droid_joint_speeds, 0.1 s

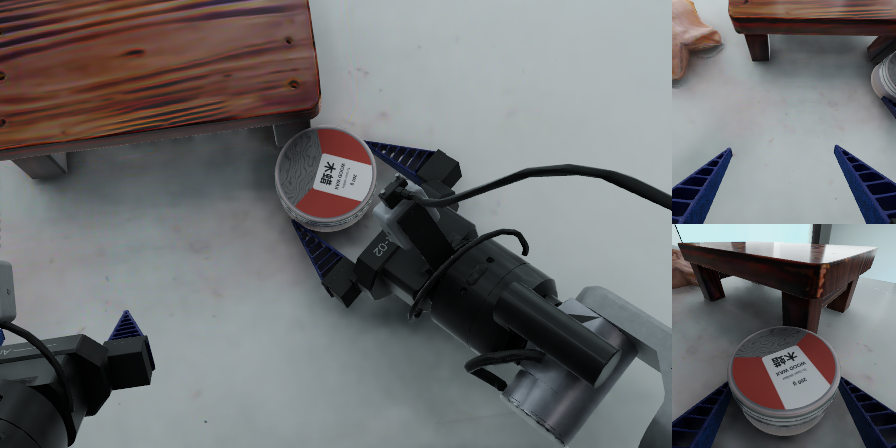R joints -14 -24 45 -78 -15 -5 -85, 411 0 15, 71 64 -29, 67 -74 1, 102. L joints 19 17 -4 -147 11 83 75, 291 239 120, 59 -4 -80, 1 -100 6, 103. Camera 171 29 857, 23 -3 -97, -13 -99 0

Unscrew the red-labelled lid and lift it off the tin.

[-0.09, 0.06, 0.02, 0.15, 0.00, -0.06, 0.02, 0.00, 0.00, 0.00, 0.00, 0.00, 0.00, 0.00, 0.00, 0.00]
